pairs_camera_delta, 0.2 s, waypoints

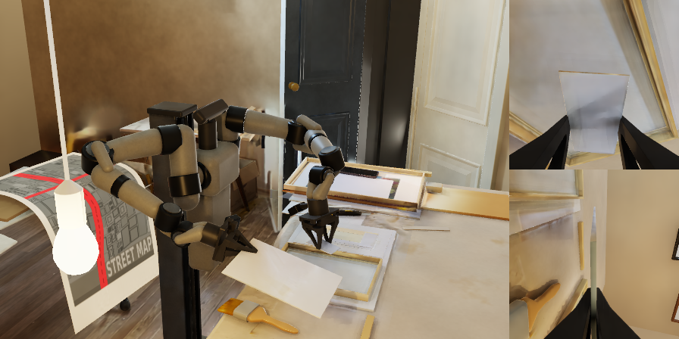R -5 208 1478, 92 34 -17, 24 -87 -42, 3. L 194 207 1636, 16 97 21, 76 -25 60, 39. Base. Camera 834, 0 -94 -34

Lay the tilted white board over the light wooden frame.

R: position x=+0 y=+0 z=+0 rotation rx=+0.1 ry=+0.0 rz=+0.0 grip=-3 | L: position x=-2 y=+29 z=+9 rotation rx=+0.5 ry=+0.0 rz=+0.4 grip=-39
